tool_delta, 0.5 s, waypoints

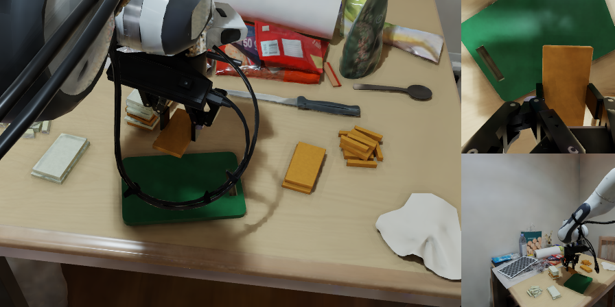R -29 663 627, 1 100 -3, -93 2 36, 48. Camera 743, 6 75 66, 100 -8 0

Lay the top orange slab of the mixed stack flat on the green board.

R551473556498498499486
